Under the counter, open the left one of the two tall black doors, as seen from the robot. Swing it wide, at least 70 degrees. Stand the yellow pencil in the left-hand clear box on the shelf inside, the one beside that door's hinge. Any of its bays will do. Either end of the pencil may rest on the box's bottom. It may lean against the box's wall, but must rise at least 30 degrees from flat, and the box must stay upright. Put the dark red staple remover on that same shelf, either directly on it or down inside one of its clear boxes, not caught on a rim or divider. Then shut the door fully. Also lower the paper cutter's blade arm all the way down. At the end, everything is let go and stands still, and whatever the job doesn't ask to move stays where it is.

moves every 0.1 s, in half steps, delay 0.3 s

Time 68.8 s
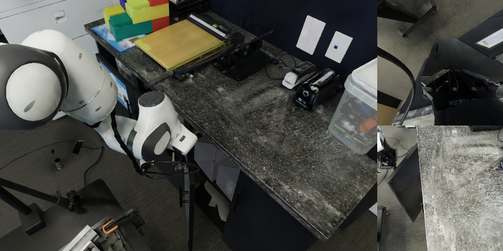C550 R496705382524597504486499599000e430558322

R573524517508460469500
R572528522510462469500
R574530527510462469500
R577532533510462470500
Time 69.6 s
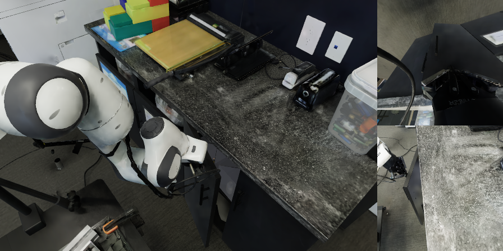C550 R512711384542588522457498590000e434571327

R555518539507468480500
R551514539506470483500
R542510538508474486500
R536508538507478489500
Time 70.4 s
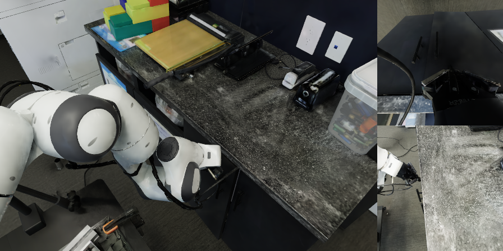C550 R526716390547580537439499579000e444585327

R505506519504488494500
R504504518502488495500
R504502518502488495500
R504502516502490495500
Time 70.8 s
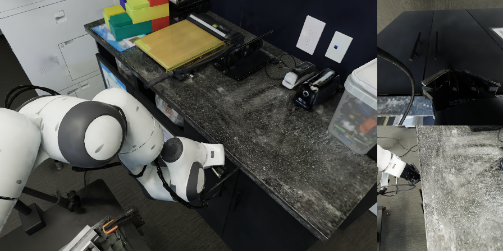C550 R528716392547579539437499577000e446587327

R506500515504492494500
R506500515502492495500
R506500515502492495500
R506498515502494495500
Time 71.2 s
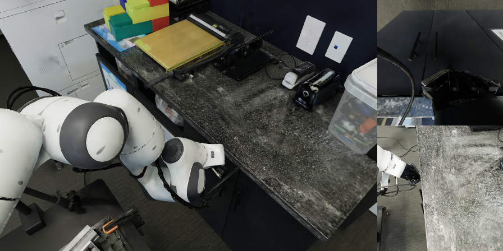C550 R528717393546579540435499576000e446588326

R507498512502496495500
R507496512503496497500
R493482498503496497540
R480468486503498497540
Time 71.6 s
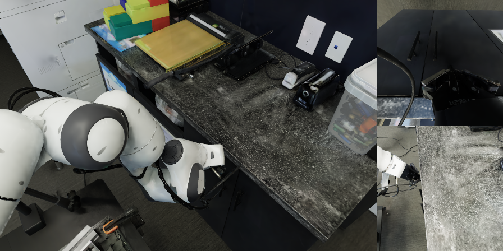C550 R527717393546579540434500575000e446588326

R466446466499496498540
R454428445494498502540
R436396421485496510540
R422372406478494517540
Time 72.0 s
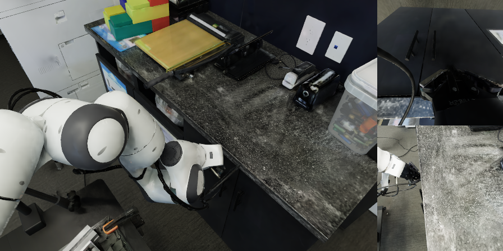C550 R527716394546578543433499574011e446589327

R412350392472492521540
R405342378469492527540
R400346375470492528534
R396350377470492528525
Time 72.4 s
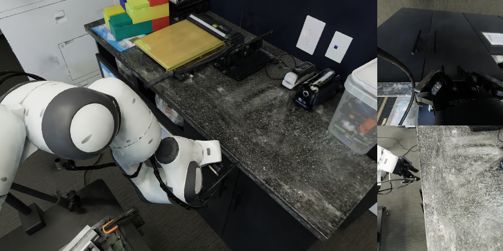C550 R522705389543580543430499571050e445574323

R405378390474492523517
R415402406477492517508
R429446426483494511500
R441480445486496508500
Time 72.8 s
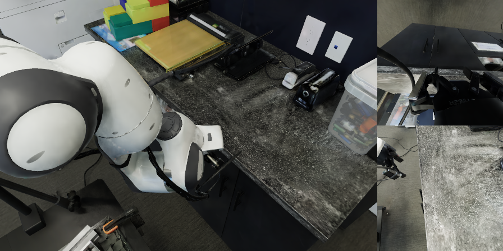C550 R514684378531588535427499569084e448548305

R452504458489498506500
R459512466489498506500
R467512470491500505500
R472508470491500504500e482488496
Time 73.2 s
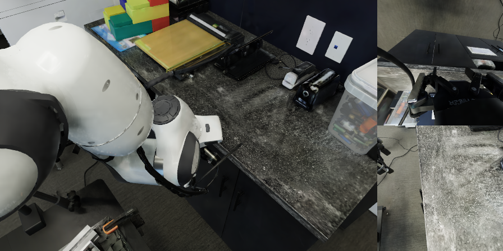C550 R509673372527591532426499567088e447536290

R476504475494500502500
R483498483
R490496491
R499496496
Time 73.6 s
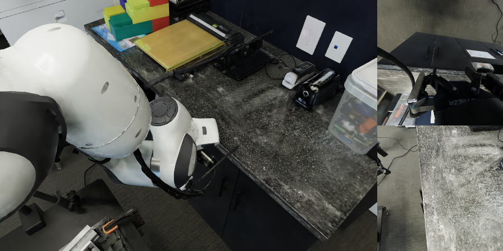C550 R506675369525592529425499566088e447536289

hold
R505500502
R503502503
R503504503
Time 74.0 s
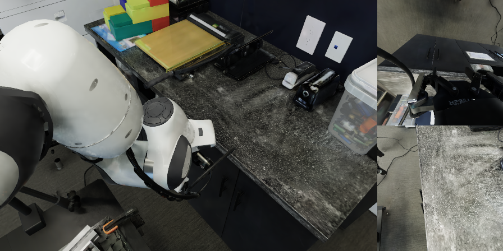C550 R504674367525593528425500566088e445534289

R503504503
R501502504
R501502504
R501502504
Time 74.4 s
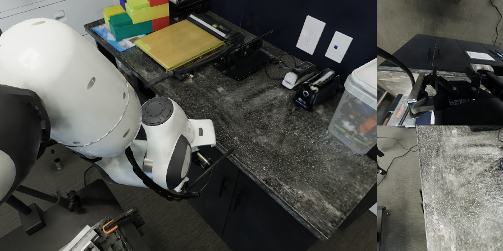C550 R504674367525593528425500566088e445534289

R501502504
R501502504
R501502504
R501502504
R501502504
R501502504
R501502504
R501502504
R501502504
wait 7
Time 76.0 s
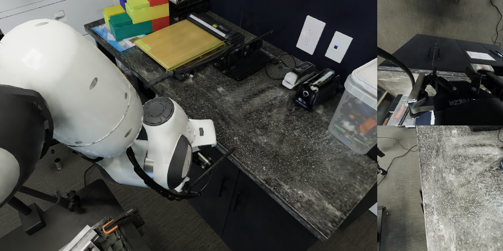C550 R505674367525593528425500566088e445534289

hold
hold
hold
hold
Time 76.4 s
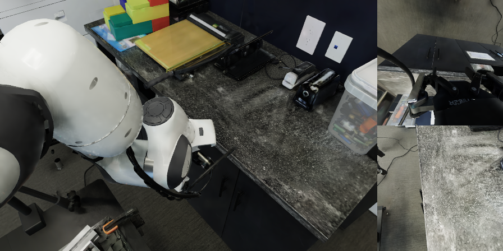C550 R504674368525593528425500566088e445534289

done
